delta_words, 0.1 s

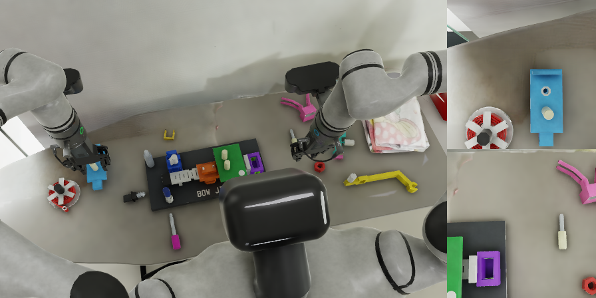R 180 737 386, -4 98 17, 97 0 22, 29. L -282 747 360, -1 100 4, 98 0 20, 38. Camera 870, 0 88 48, 100 0 0

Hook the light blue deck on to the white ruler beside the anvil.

R right 0 close 1 L left 8 down 5 near 3 tipnear 1 open 1
